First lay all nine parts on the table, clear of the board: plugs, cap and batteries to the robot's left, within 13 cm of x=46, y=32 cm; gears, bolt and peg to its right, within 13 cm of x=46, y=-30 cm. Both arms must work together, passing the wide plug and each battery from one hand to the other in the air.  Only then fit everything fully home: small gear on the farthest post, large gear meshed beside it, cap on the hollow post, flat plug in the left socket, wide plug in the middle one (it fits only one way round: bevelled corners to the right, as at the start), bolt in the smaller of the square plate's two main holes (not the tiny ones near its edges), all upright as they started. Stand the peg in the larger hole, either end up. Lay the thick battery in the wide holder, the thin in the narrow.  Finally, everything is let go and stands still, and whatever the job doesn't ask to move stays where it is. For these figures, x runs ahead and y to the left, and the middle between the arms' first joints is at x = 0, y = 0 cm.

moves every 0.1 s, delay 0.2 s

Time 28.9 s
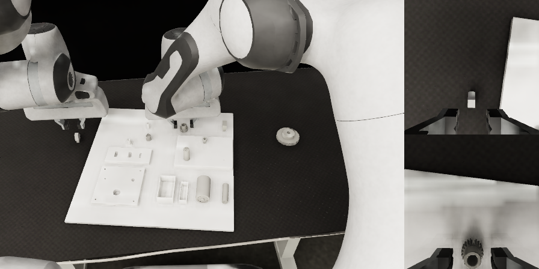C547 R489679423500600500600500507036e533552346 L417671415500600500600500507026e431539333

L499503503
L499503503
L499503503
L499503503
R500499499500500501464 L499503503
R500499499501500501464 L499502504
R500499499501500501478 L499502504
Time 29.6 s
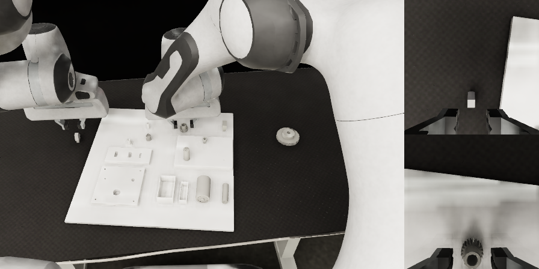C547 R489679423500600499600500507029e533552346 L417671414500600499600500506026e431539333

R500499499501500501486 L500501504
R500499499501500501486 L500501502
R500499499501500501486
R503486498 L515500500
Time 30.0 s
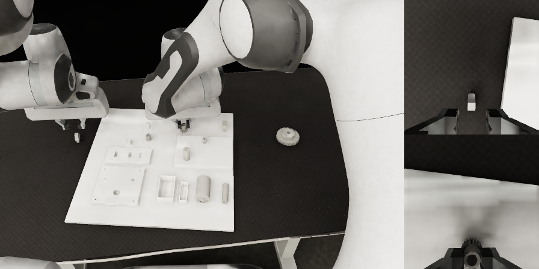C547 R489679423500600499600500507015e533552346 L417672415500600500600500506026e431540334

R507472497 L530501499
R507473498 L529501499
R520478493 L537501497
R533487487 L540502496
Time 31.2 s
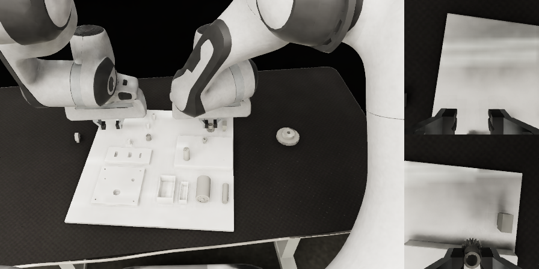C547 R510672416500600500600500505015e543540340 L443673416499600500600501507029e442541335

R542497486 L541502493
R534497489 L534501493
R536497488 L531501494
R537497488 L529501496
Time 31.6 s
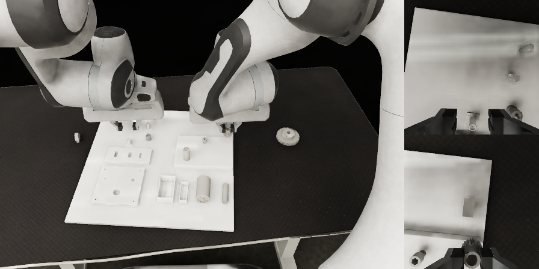C547 R521672412501600499600499506015e547537338 L454674416499600500600501507029e446541334

R540498487 L528501497
R534498489 L524501498
R530503491 L516501499
R523508493 L509501499
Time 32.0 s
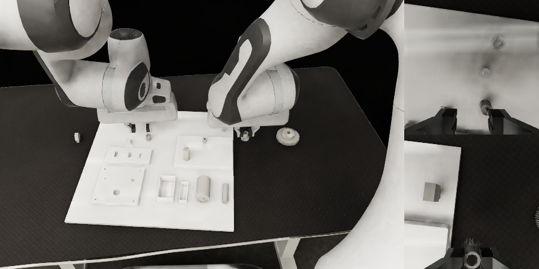C547 R532672408501600499600499506015e552535336 L463674414499600500600501507029e450541334

R519511495 L503500500
R516512496 L502500500
R514512499
R509513501
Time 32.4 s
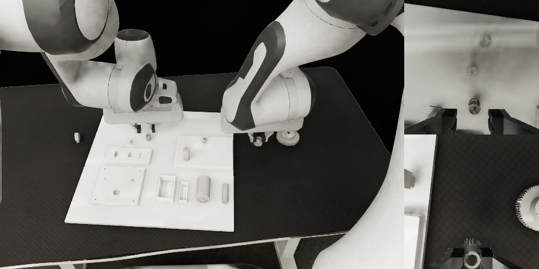C547 R540674405501600499600499506015e555534335 L465674414499600500600501507029e451541334

R506514504
R503516505
R502516506
R502517506
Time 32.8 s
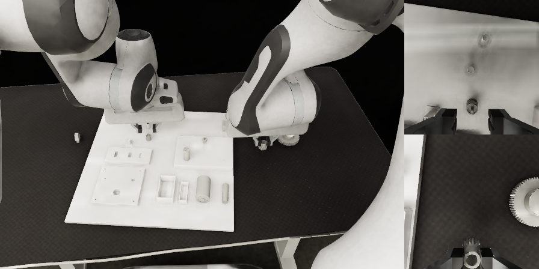C547 R542676403500600499600500506015e556534336 L466674414500600500600500507029e451541334

R502517507
R502514508
R502512509
R501510509
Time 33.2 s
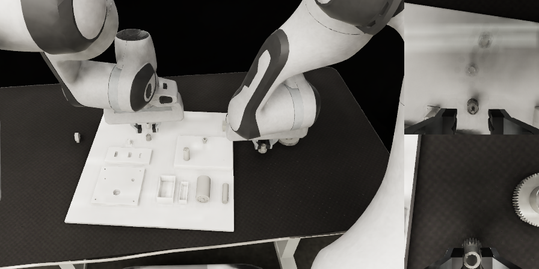C547 R542678403500600499600500506015e556535337 L466674414500600500600500507029e451541334

R501508510
R501508510
R501508510
R501508509
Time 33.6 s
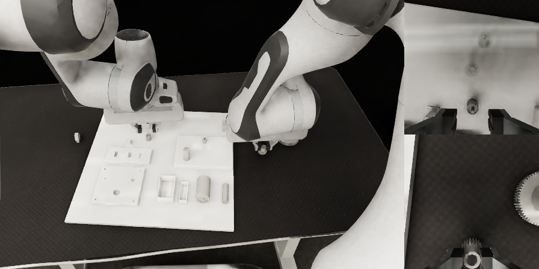C547 R542679402500600499600500506015e555536338 L466674414500600500600500507029e451541334

R501507508
R500504505
R500502503
hold
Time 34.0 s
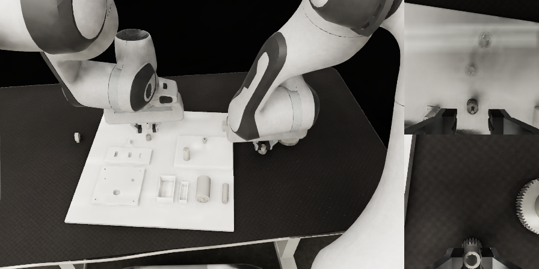C547 R543680404500600500600500508015e555537340 L466674414500600500600500507029e451541334

hold
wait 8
R500498498500500500518 L500506500
R500497498500500500518 L500513500
R500495498500500500518 L500516500
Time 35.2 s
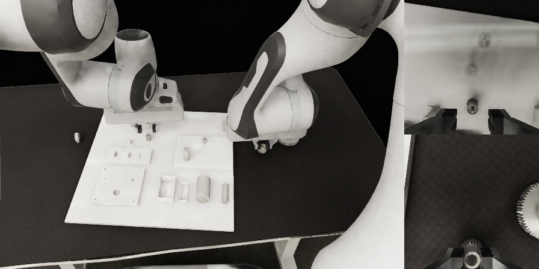C547 R543681405499600500600501508015e555538340 L466674414500600500600500507029e451542334

R499492499 L500518501
R499487499 L501514502
R499483499 L501510503
R499480499 L501506503
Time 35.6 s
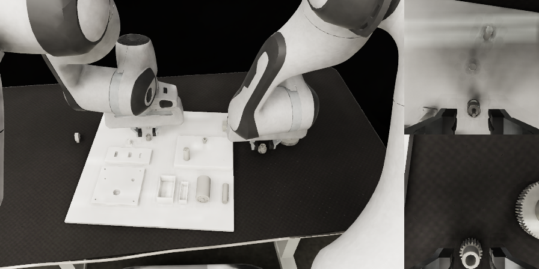C547 R543681405499600500600501507033e555538340 L466678414500600499600501507029e451543336

R499480498 L501503503
R498479497 L501502502
R498479496 L501502502
R498478495 L501502502
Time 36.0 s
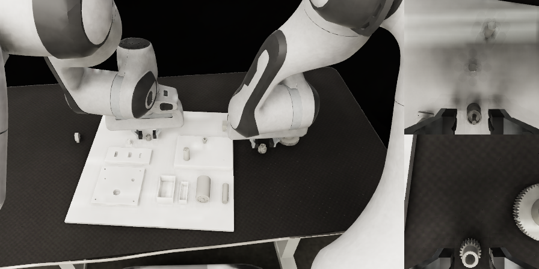C547 R543679406499600500600501507033e556537339 L466680414499600499600501507029e451545337

R498477495 L501502501
R499479494
R499482494
R499485493
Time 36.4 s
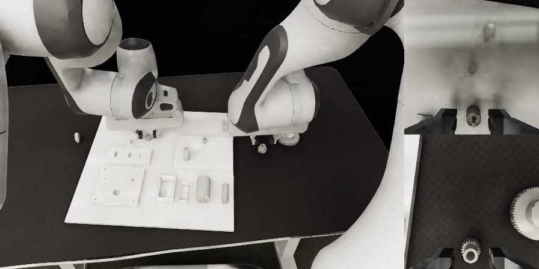C547 R543677407499600500600501507033e556536338 L466680414500600500600500507029e451545337

R499487492
R499488492
R498488492
R499488493
R499491494
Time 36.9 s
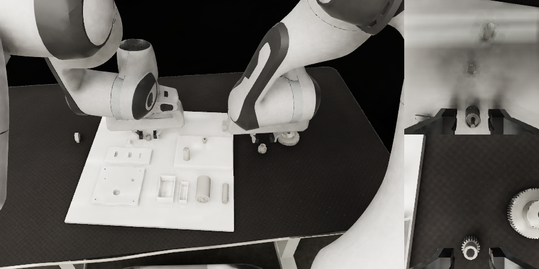C547 R543675406499600500600501507033e556535337 L466680414500600500600500507029e451545337

R500494496
R500499498
R500502500
R500504502
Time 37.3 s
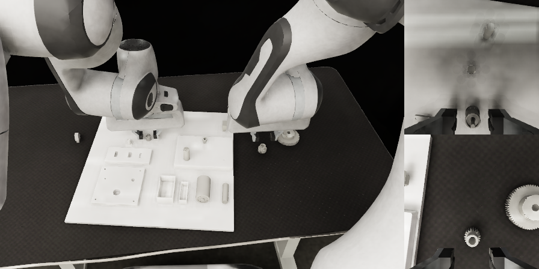C547 R543672405499600500600501508033e556532334 L466680414500600500600500507029e451545337

R500503503
R500503503
R499503503
R499503503
R499503503
R499503503
R499503503
R499503503
R499502503
R499501503
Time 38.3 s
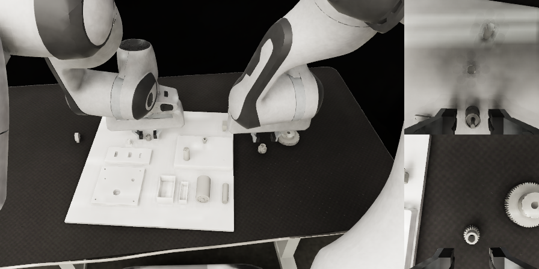C547 R543672404499600499600501508033e556532334 L466680414500600500600500507029e451545337

R500500502
hold
hold
hold
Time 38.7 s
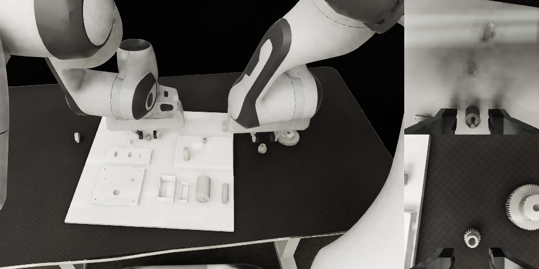C547 R543673405499600500600501508033e556533335 L466680414500600500600500507029e451545337

hold
L500500500500500500470
R500500500 L500500500500500500470
L500500500500500500485
L500500500500500500488
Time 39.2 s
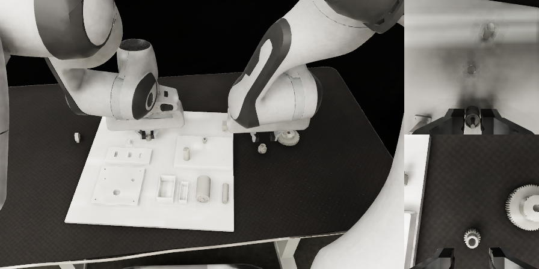C547 R543673405499600500600501508033e556533335 L466680414500600500600500507014e451545337

L500500500500500500488
L500500500500500500488
R485500501 L499486500
R470499502 L499473500
R470499503 L499472499
R461500503 L487472495
R458501504 L474475491
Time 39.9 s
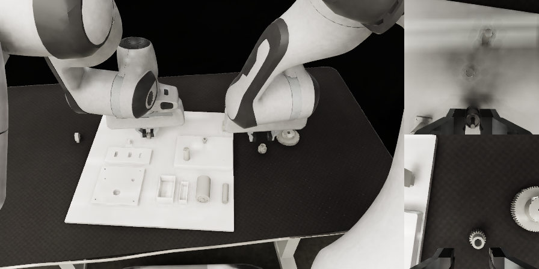C547 R539672405499600500600501509033e555533335 L466678415500600501600500507012e451544336

R453501504 L462478486
R464502503499502499500 L464483485
R463502504498502499500 L460489482
R462501504498503498500 L458493481
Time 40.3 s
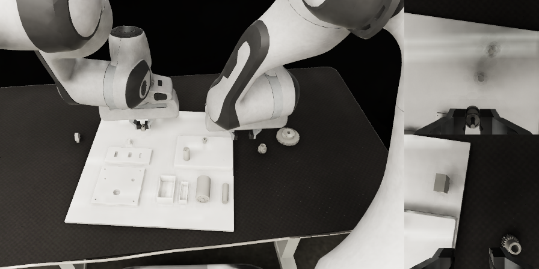C547 R527672406498600501600502510033e550534335 L461673417500600502600500506012e449541334

R457501505498503498500 L454497481
R465501504499502498500 L463497483
R467501503 L461498484
R471501503 L460498484
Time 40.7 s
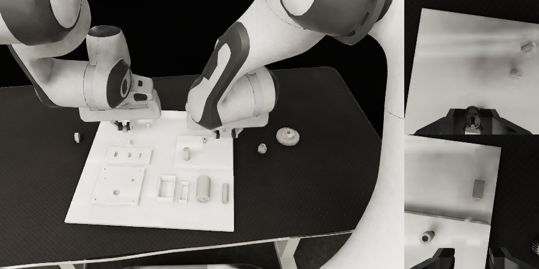C547 R516672407498600501600502509033e546535335 L449672414500600500600500506012e444539333

R471501504499502498500 L455498484
R478501504499502498500 L465497485
R486501503499502498500 L463497485
R494501502499502498500 L462497485
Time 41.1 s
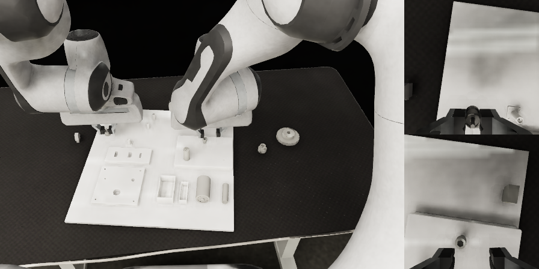C547 R506672408498600501600502509033e542537336 L438674412499600499600501506012e439539333

R499501501499502498500 L460497484
R500500500499502498500 L466497485
L471501486
L477505487
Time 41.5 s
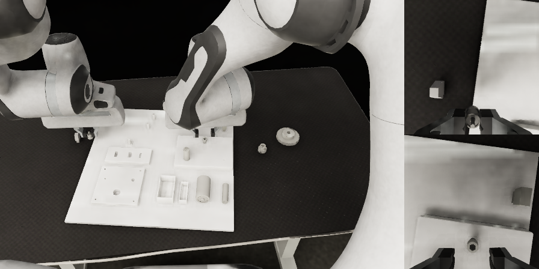C547 R504672408498600500600502508033e541538336 L425675410499600499600501506012e434539333

L482507489
L485509490
L487510492
R502501501 L491509493
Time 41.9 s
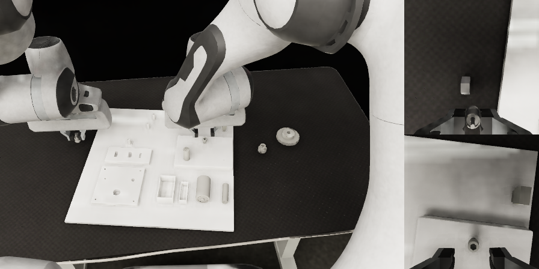C547 R503672408499600500600501507033e540538336 L419676409499600500600501506012e431539333

R502501501 L494511494
L496512495
L498513496
L498511496
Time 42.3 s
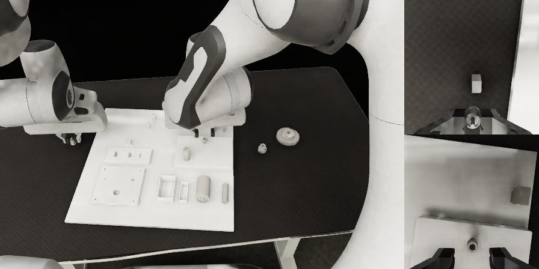C547 R504672408500600500600500508033e540538336 L417677408499600500600501506012e430540334

L498512497
L498512497
L498510498
L498508498
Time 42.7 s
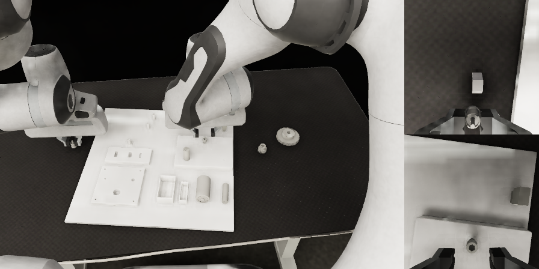C547 R504672408500600500600500508033e540538336 L416680407499600499600501506012e430541335

L498506499
L498504500
L498504500
L498504500
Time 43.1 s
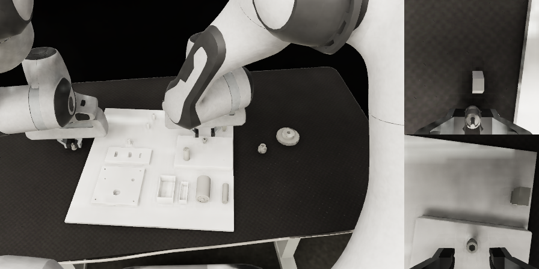C547 R504672408500600500600500508033e540538336 L417681407499600499600501506012e430542335

L498504500
L499503500
L500502500
hold
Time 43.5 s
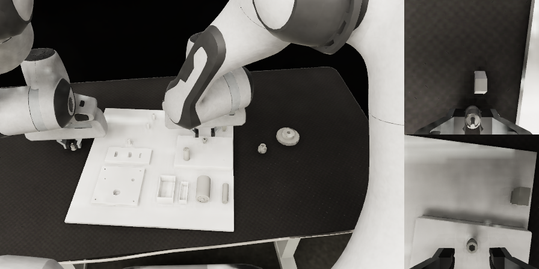C547 R504672408500600500600500508033e540538336 L416682407500600500600501507012e430542336

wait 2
R500504500 L501499501500500500518
R500508500 L500497500500500500518
R500511500 L500495500500500500517
R500512501 L500494499
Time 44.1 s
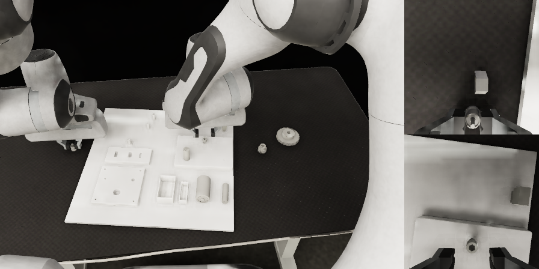C547 R504672408500600500600500508033e540538337 L416682407500600500600500507021e429542336

R499511501 L500487499
R499508502 L500482499
R499505502 L500479498
R499503502 L500476496
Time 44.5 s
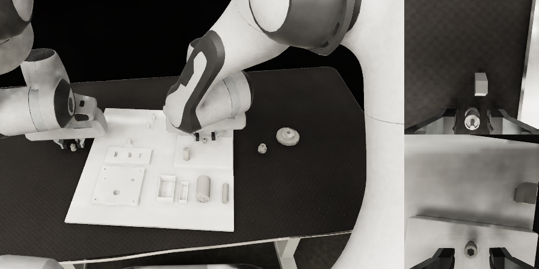C547 R504675408500600499600500507033e540540338 L416682407500600500600500507028e430542336

R499502501 L501476495
R499501501 L501476493
R499501501 L501477492
R499502501 L501477491
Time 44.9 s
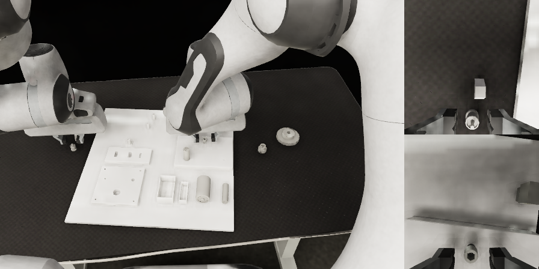C547 R504676408500600499600500507033e539540339 L416679409500600502600500507028e430541335

R499502501 L501481490
R499502501 L501484489
R500502501 L501487488
L501488488
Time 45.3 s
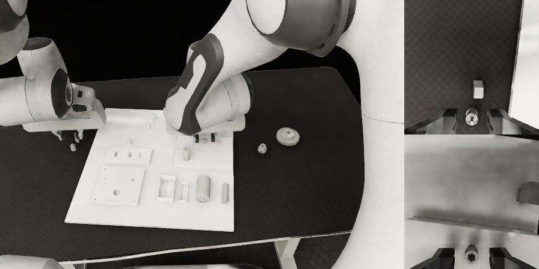C547 R504677408500600500600500508033e539541339 L416676410500600502600500507028e430539333

R500502501 L501488488
L500489489
L500491491
L499494494
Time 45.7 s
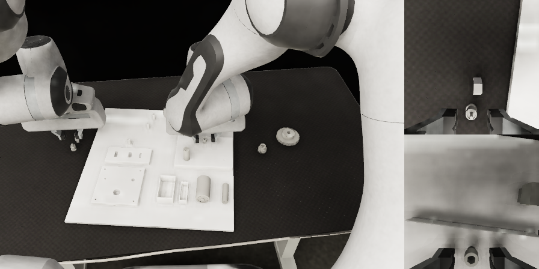C547 R504677408500600500600500508033e539541339 L416674408500600501600500507028e430538332

L499498497
L498501500
L498503501
L499503502
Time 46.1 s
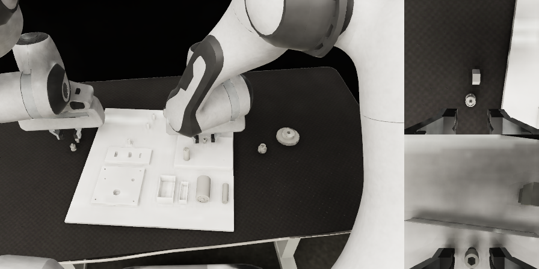C547 R504677408500600500600500508033e539541339 L416672406500600500600500507028e430536330

L499503503
L500503503
L500503503
L500503503
L500503503
L500503503
R500500500500500500467 L500503503
R500500500500500500467 L500503503
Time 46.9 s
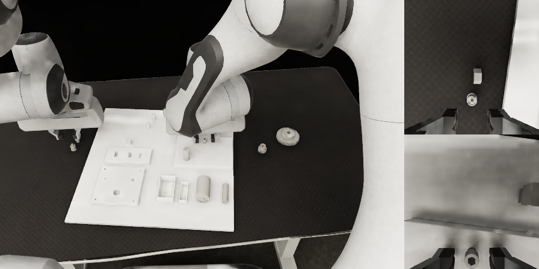C547 R504677408500600500600500508033e539541339 L416672406500600500600500507028e430536329

R500500500500500500483 L500503503
R500500500500500500489 L500502503
R500500500500500500489 L499502503
R500500500500500500489 L499501502
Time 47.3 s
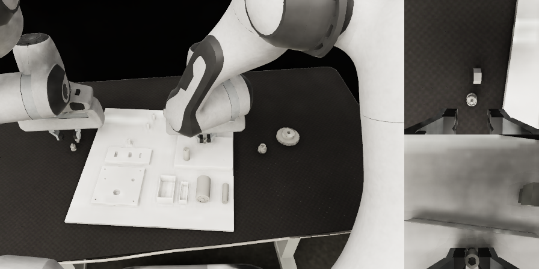C547 R504677408500600500600500508011e539541339 L416672406500600500600500506028e430536330

R500498499
R500496498
R500493498
R501490498
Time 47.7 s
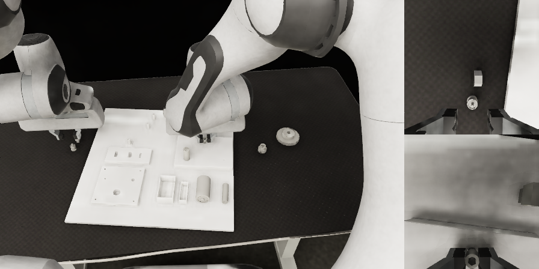C547 R504677408500600500600500508011e539541339 L416673407500600500600500507028e430537330

R501486498
R501482498
R501477498
R501472498
R501468498
R501467497
R501468496
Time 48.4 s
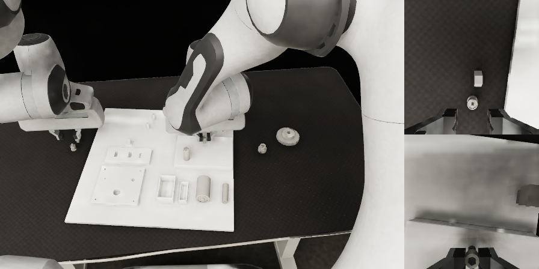C547 R504676408500600500600500508011e539540338 L416673407500600500600500507028e430537330

R502471493
R516482483
R530491475
R530495475
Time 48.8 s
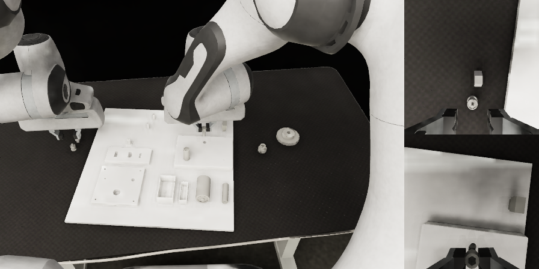C547 R503669411500600502600500508011e541537335 L416673407500600500600500507028e430537330

R537497473
R541497472
R546497470
R549497468
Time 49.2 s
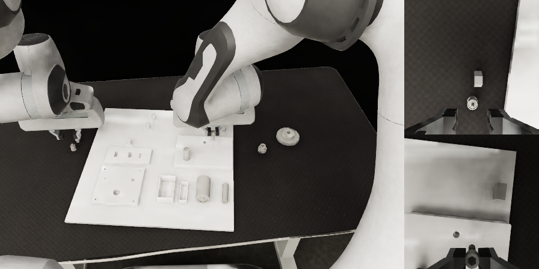C547 R510670406501600501600499506011e543535334 L416673407500600500600500507028e430537330

R550497467
R549497466
R548497466
R547497466
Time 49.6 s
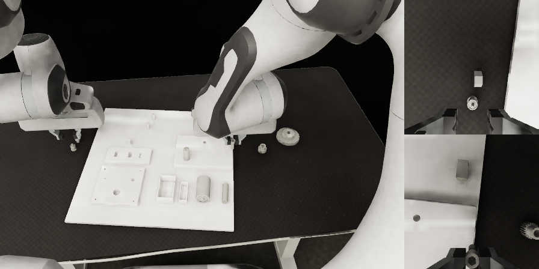C547 R523672401501600500600499506011e547533333 L416673407500600500600500507028e430537330

R544497468
R535495473
R528497476
R523499479
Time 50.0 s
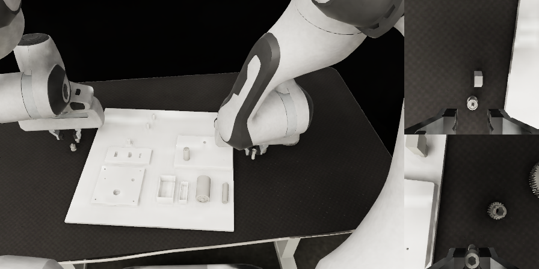C547 R538674393501600500600499506011e552531331 L416673407500600500600500507028e430537330

R520500481
R518501482
R516501484
R512499487
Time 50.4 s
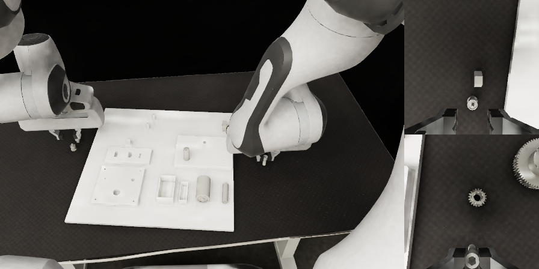C547 R543676390500600500600500506011e555530331 L416673407500600500600500507028e430537330

R509501489
R507503491
R506505491
R506507491
